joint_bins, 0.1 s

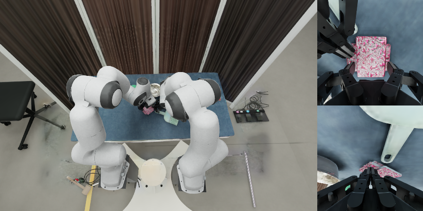R joints 31 21 -5 -140 116 148 -29, 435 15 33, 25 63 -73, -97 22 -14, 1. L joints -1 20 -18 -142 18 160 58, 435 77 22, 0 0 -100, -68 73 1, 69. Camera -158 -40 1133, 48 2 -88, 4 -100 0

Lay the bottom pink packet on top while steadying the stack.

128 128 128 128 128 128 128 0 130 124 125 127 125 125 131 212
